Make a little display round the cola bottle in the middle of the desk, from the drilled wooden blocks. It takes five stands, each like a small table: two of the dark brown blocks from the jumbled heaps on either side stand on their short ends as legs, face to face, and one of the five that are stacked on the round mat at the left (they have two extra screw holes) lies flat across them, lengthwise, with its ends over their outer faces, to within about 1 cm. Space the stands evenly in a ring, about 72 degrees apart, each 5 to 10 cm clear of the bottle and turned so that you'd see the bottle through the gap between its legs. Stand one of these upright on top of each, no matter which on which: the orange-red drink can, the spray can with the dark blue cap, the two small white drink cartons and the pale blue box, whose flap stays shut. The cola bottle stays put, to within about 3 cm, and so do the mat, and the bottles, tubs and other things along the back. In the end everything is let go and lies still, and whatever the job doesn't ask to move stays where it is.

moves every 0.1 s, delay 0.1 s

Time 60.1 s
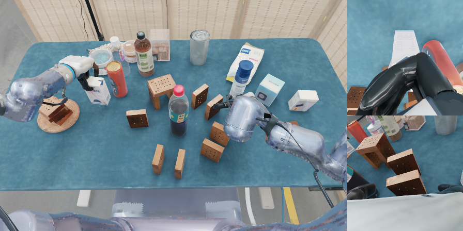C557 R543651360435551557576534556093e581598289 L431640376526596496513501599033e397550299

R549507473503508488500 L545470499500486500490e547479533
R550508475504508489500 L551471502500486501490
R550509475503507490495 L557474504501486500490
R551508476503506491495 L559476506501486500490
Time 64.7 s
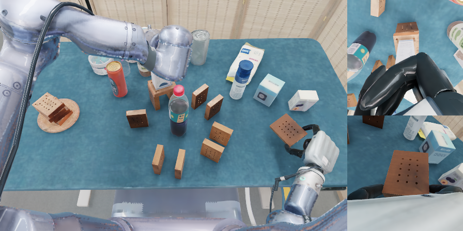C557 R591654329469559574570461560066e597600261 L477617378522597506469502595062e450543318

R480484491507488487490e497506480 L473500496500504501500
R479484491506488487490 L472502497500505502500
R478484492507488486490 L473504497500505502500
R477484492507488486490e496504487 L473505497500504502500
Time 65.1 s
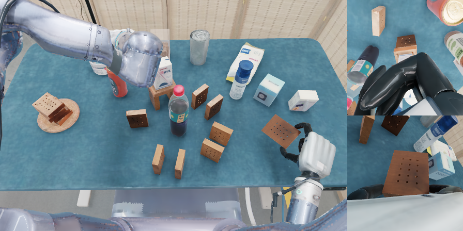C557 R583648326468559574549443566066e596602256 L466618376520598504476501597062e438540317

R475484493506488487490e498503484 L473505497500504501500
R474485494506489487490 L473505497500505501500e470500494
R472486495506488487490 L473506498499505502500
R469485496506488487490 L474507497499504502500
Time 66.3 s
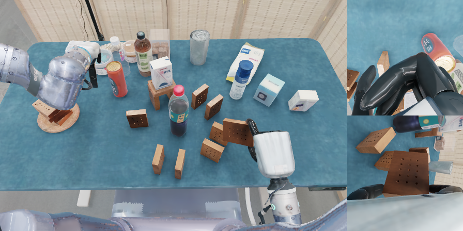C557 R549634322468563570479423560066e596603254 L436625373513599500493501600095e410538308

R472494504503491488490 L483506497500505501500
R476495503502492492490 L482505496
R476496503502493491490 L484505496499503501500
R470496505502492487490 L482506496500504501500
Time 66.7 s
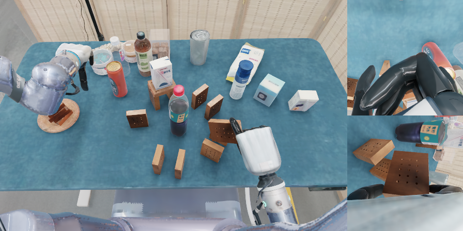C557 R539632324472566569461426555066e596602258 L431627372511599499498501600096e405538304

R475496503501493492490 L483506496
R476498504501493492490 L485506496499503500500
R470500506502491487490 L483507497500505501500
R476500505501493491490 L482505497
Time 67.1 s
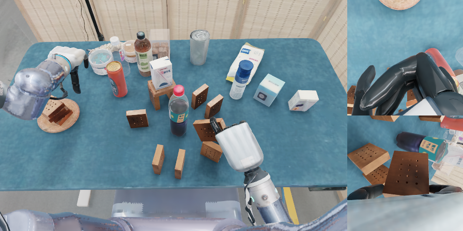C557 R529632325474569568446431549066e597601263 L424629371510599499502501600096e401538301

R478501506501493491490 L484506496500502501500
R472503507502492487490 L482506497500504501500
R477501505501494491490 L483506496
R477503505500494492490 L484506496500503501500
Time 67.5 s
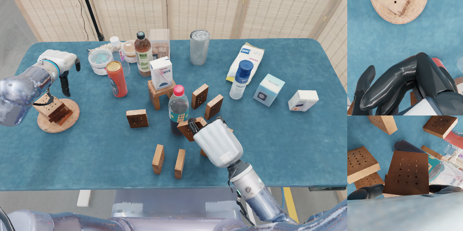C557 R517633327478572566430441541066e596599270 L416632370507600498506501600096e396539296

R471506508501492488490 L482508496500504501500
R478504506501493491490 L484506496
R478504506501493491490 L485506496500503501500
R473507508501492487490 L483507497500504501500
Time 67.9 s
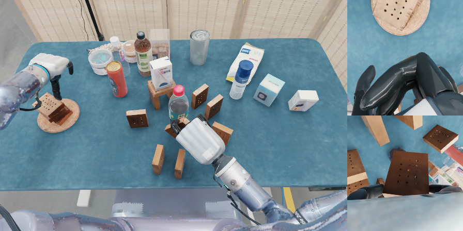C557 R508635329482574565420451533066e594598276 L410634369506600498510501599096e392540292

R478505505500494491490 L484506496
R481505505500495492490 L489504497500502501500
R479506506500494490490 L489505498501503500500
R477504505500493492490 L487506497500503500500
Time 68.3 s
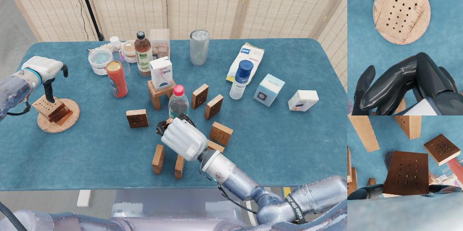C557 R498638332489576564409466524066e591596282 L403636368504600499514500599096e389541288

R487502504500496496490 L494505497
R490502504500497496490e497500503 L497503498
R489502504501497495490e497500504 L497502499501501500500
R489501503500497496490 L496503498
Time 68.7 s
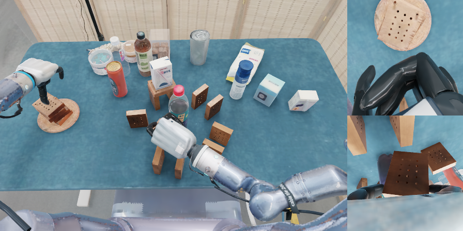C557 R493640333491576564406473519066e589595286 L399637367503600499516501599096e387543285

R490501502500498496490 L498503498
R492500502500498497490 L498503499500501500500
R493500501500498498490 L499503499
R494500502500498498490 L499502499
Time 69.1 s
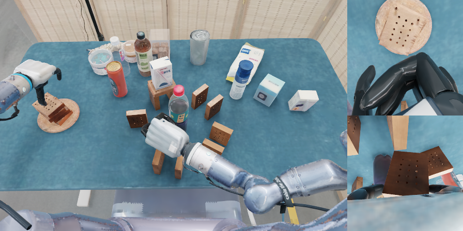C557 R489641333493577563404478515066e587594288 L398638367502600499517501599096e386544284

R494500503500498498490 L500502499500501499500
R494499503501499498490 L500502499
R497499502 L501502499
L502501499
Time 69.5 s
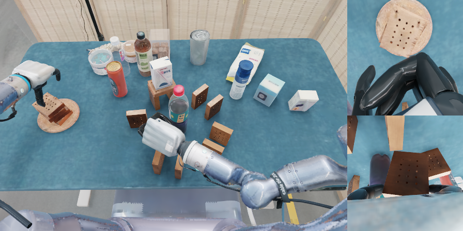C557 R487641334494577563403481514066e586594290 L397639366502600499518500598096e386545283

L503500499
L503500499
L503500499
hold
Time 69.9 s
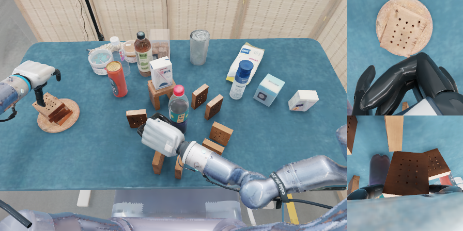C557 R487641334494577563403480514066e585594291 L397639366503600499518500598096e386545282

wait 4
R486504503500495493490 L492504499500502501500
R472508506499491486490 L485507498500503502500
R479506503498494491490 L488507497
R482507502498495493490 L493508498
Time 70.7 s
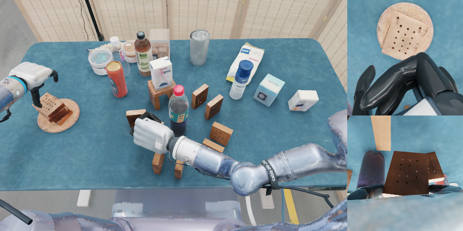C557 R481642336498577564401491507066e581591296 L394640366501600499520501598096e384546280

R479509504499493490490 L493508499500502500500
R479507504499493491490 L491509497
R485509503499495493490 L494509498
R490511503499497494490 L497508499500501501500
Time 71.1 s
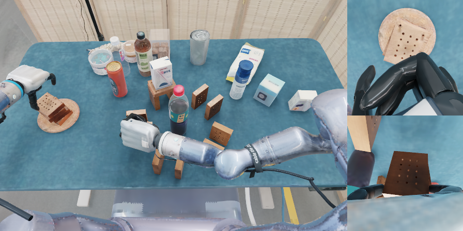C557 R472646337502578563400504498066e573587303 L390643365501600499522501598096e383550278

R492509502499497495490 L498507499
R493507501500497496490 L498506499
R495506502500498497490 L498505500
R495506501500499498490 L499505499
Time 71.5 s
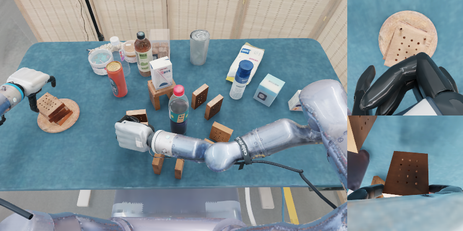C557 R469649338504578563401510494066e568585306 L389645365500600499523501597096e383552278

R495505501499499498490 L499505499
R496505501499498497490 L499505499
R496505502500498497490 L499504500500501500500
R499503502 L500503500
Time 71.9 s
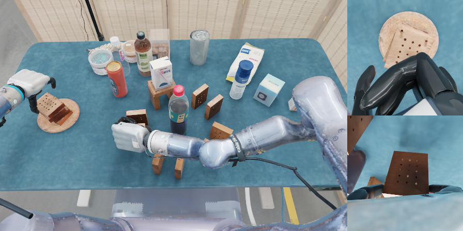C557 R467650338505578562401513492066e565584307 L389647365500600500523500597096e383553277

L499502500
hold
hold
hold
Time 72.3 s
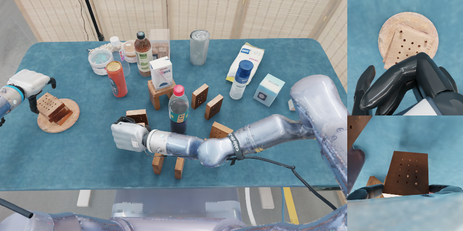C557 R467651338506578562401514491066e564584307 L389647365500600499523500597096e383555277

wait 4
R501505500 L500510500
R502510500 L499520499
R502512499 L501522498
R501510499 L501518499
R500508500 L501513500
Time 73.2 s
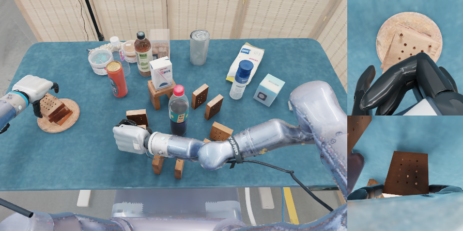C557 R467655338506578562401514491066e565586305 L389654365500600499523500597096e383560277

R500506500 L500510499
R500503500500500500534 L500506499500500500460
R500501500500500500534 L500502499500500500460
R500500501500501500524 L500500500500500500460
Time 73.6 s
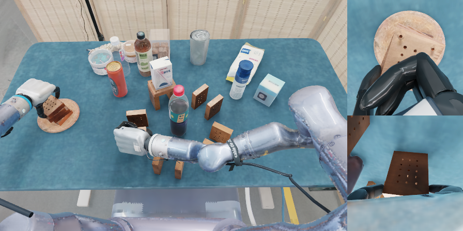C557 R467656338506578563401514491086e565588305 L389657365500600499523500597074e384563278

R500500501500501500506 L500500500500500500460
L500500500500500500460
L500500500500500500460
hold
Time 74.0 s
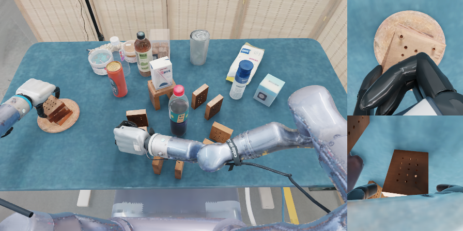C557 R467656338506578563401514492089e565587305 L389657365501600499523500597074e384562278

R500490499 L505488500
R501478499499501501500 L510476500500501501490
R512465497498505503500 L527465504502501501490
R523458495497508504500 L540463504503501500490
R541470492496509503500e530475502 L554466503503502499490
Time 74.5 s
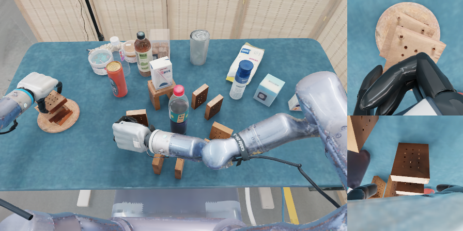C557 R470645336506579561401511495089e568581307 L397648364499600500525500597074e384555280

R556483493497509503500e542483492 L555468503
R564494495498509501500 L560470503502501500490
R563496497499508501500 L559470504503502500490
R563498499499508501500 L560472504
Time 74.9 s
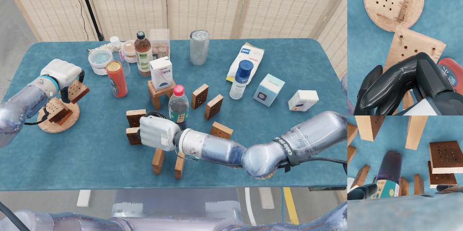C557 R492639333510582556400507506089e584573303 L420635365498600503528498596074e390547291

R563499501500508500500 L562472504501502500490e534489536
R562499505500509500500 L565472505501503500490
R562499509500510500500 L564473505502503500490
R561499516501510500500e523476475 L565475504501503499490
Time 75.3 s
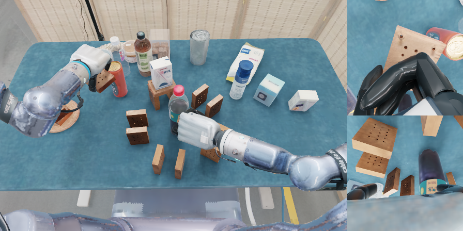C557 R520638334516584552402505521089e604566289 L448623368497600505531496595074e406542305

R560499521501510500500e516475481 L566477503500504500490
R560498525502510499507 L566478504500504500490
R559499526502510499507 L567479504500503500490
R558499528502509500500 L567483503499503500490
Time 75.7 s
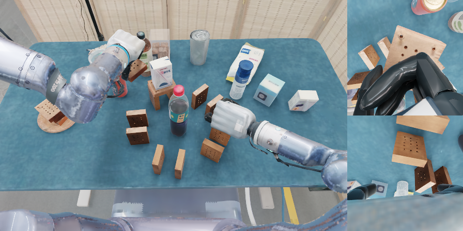C557 R544639343522585548407504536093e610558281 L473614370496600505535496594074e425540314

R557500528502508500500 L569486503499504500490
R557502529502508499500 L569496502498505500490
R556502530501508500500 L570504500498505499490
R553502534501508500500 L566521497497505499490
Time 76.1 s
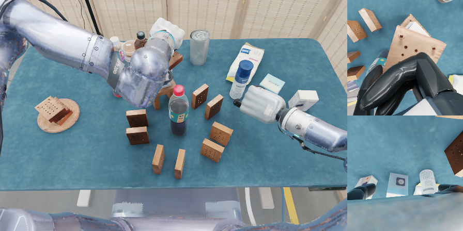C557 R567640355526586544412502548093e610556280 L500611372496600504539498592074e446543317

R549501538501507500500 L561533496497505499490
R540503544501508500500 L552546495497505499490
R534504550501509500500 L546551495498505499490
R521507549500508501500 L537553494498505499490
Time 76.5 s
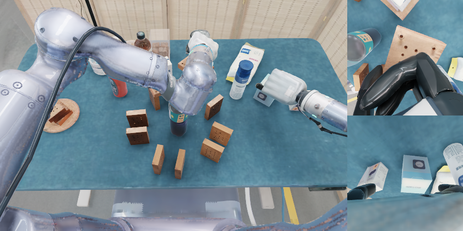C557 R585642373530586541419501558093e607559285 L521627373499600501544500590074e463554315

R513509546501507500500 L531550493498504499490
R504513530500504500500 L519541495498503500490
R501515517500503500500 L513532495
R500510506 L506516498
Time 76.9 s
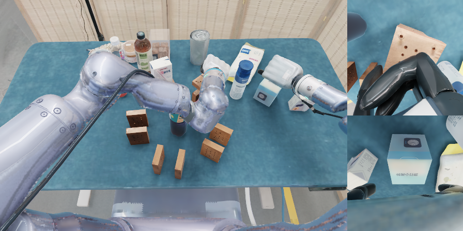C557 R589647386533586539423500564093e602566292 L530644371500600499547501588074e471565311

R499503502 L503505498
R501498502 L502499500
R500498501
R500498501
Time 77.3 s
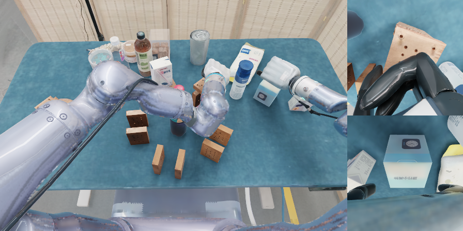C557 R589648386533586538424501565093e600568292 L530646371499600499548501588074e472568310

R500498501
R501498502
R501498501
hold
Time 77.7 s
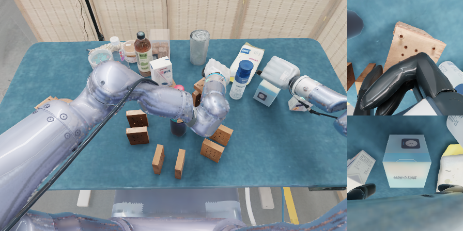C557 R589648387533586538424500565093e600568293 L530646371499600499548501588074e473568310

hold
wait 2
R500510500 L499504499
R500521500 L499509498
R498525497 L498511498
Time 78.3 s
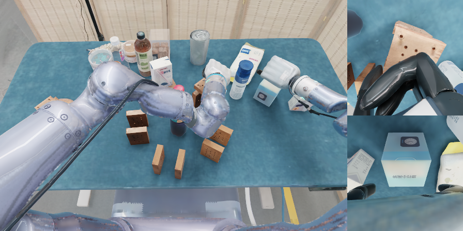C557 R589651387533586539424500565093e599571293 L531647370500600499548501588074e473569309

R498520498 L498511499
R500514499 L498508500
R500512499 L498507500
R499507498500499500460 L499504500500500500532
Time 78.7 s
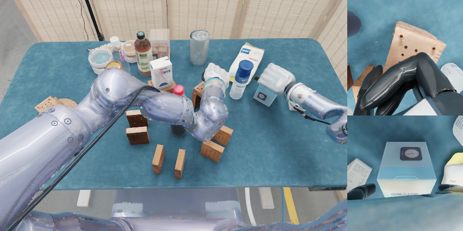C557 R589657387533586539424500565093e596578293 L531650370500600499548501588074e473571309

R499503498500499500460 L499502500500500500532
R500502499500500500460 L499501500500500500522
R500502499500500500460 L498502500500500500505
R500502499499500500460 L498502500
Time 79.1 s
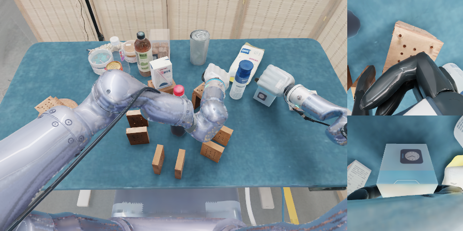C557 R589658387533586539423500564065e595579293 L531650370500600500548500588095e473571308

R500501499499500500460 Le502496500
Le502496500
R500496499 L498485501500499500500
R500491499 L494473503501497499500
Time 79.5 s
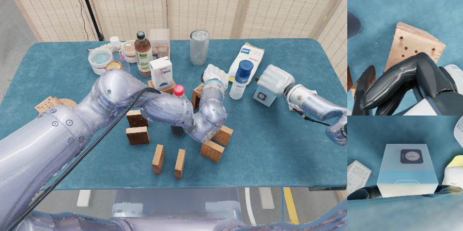C557 R588657386533586539423500564065e596578293 L530649369499600499548502588095e472568310

R500484497 L480460510502492498500
R501478496 L469454513502489497500
R501478491502502501490 L456453517503485496500
R500478486502502500490 L450456517503484496500
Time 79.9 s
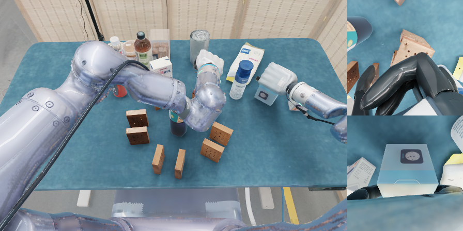C557 R588652384533586539423501564065e600571291 L522634373502600501539498592095e467560314

R495481482501503501490 L443464515502483496500
R493481482502503501490 L440470514502483495500
R487483482501503502490 L436479512502483495500
R484483484501503501490 L434485510502483494500
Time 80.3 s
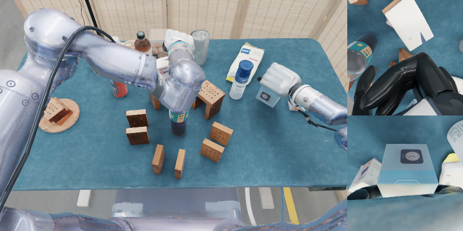C557 R585645376535585540425500566065e607564286 L500620378509599506517493598095e454551318

R481484487501503501490 L432494506502483494500
R480485487501503502490 L431499504502483495500
R479485489501503502490 L431507499501483496500
R478485490501503501490 L431511496501483495500
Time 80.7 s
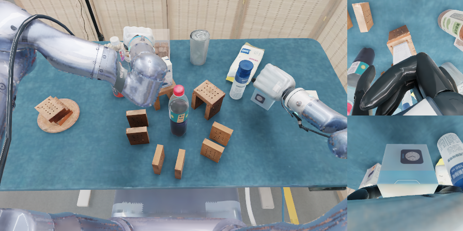C557 R577640370537584540427500568065e609561282 L474618380516598512493489599096e438549318

R476483491501504501490 L432517492500483495500
R474482491501504502490 L433519491500483495500
R469480493501503502490 L434522489500484495500
R467479494500503502490 L435522488499484495500
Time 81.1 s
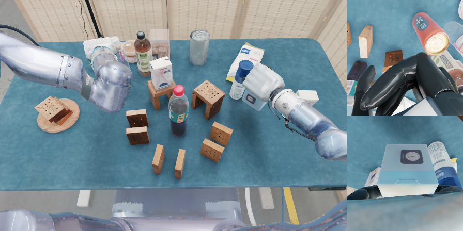C557 R565633365539583539430500571065e608560284 L445625376522596518466490594096e421553315

R462480499500503502490 L435523488499483495500
R460481503500503502490 L436523489500484495500
R457484508499503502490 L435524488500484495500
R457486513499503502490 L435524488500484495500
